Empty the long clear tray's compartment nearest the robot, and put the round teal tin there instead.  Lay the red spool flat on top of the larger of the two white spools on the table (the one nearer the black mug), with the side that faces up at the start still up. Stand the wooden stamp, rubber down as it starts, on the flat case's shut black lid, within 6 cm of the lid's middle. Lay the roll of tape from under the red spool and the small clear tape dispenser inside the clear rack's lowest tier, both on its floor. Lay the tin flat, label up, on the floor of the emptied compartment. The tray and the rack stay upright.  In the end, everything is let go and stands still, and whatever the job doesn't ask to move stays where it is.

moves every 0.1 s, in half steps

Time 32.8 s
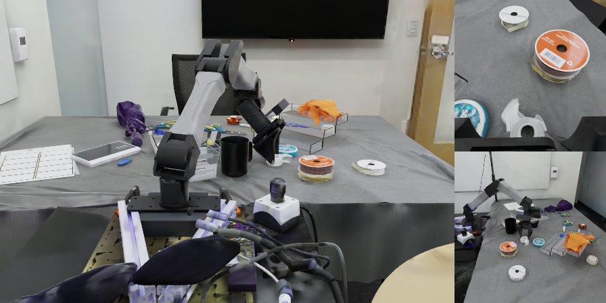C518 R535617563565572476466499406046

R498494502
R501496504
R501496506
R503496508
R503498506
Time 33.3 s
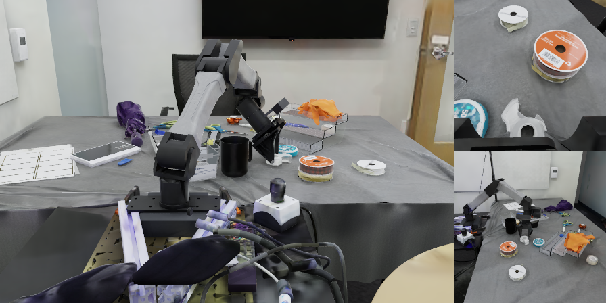C518 R535616563564573476466499406046

R503500504
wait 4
R500484500
R500464500
R501430506502492502490
R504402512505484505490
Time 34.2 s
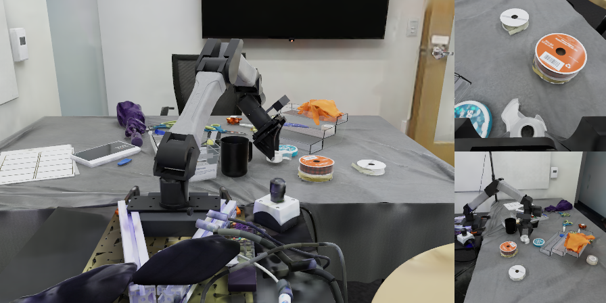C518 R535614563564573476467499406046

R510400529508460513490
R519398550515440520490
R525406567519424524490
R524422574520414528490
R520438578519408526490
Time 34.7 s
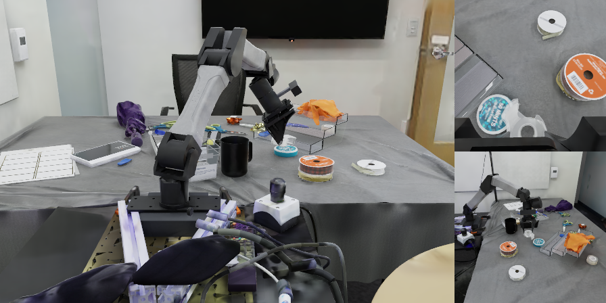C518 R540602570555584502499503400046

R515442585521402521490
R514450589526400515490
R509468588527398509490
R509494584527400503490
R508512580528402496490
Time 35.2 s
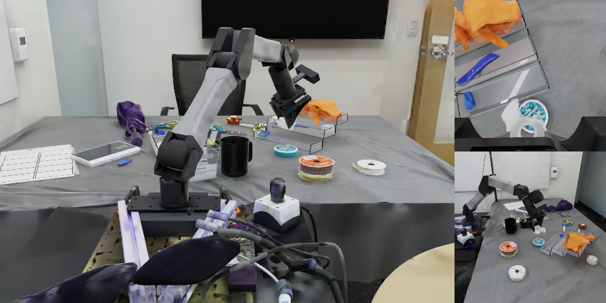C518 R545593584538584539545520413046

R508516580533404490490
R511508583540408483490
R515498587549412473490
R518492592554414469490
R517490586554422467490
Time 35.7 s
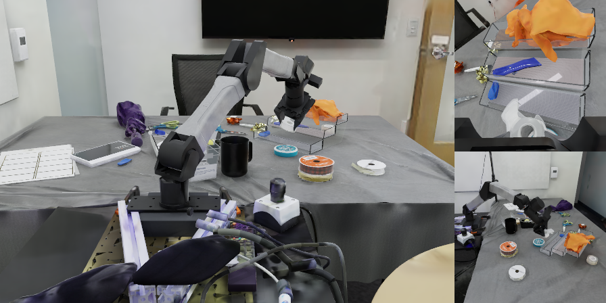C518 R549598598512568572584532457046

R516494577552430469490
R510492559543444474490
R506488548535454477490
R500480534526470482490
R497478525518480486490
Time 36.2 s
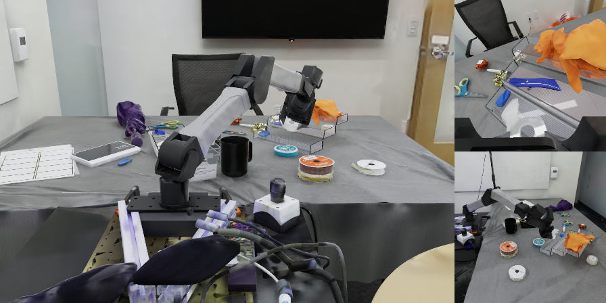C518 R552600606496551586595528488046

R496482517511488491490
R498488512507492493490
R499490510505494493490
R499496506503496496490
R497502504
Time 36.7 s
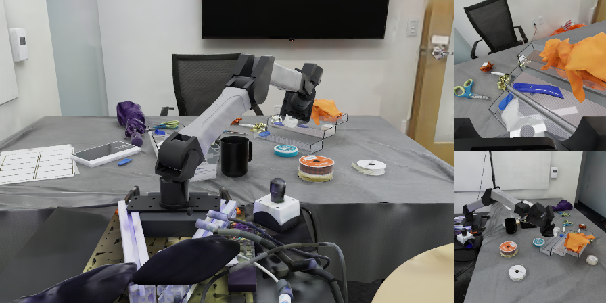C518 R552597607494548587596526492046

R499504504
R498506502
R500506500
hold
hold
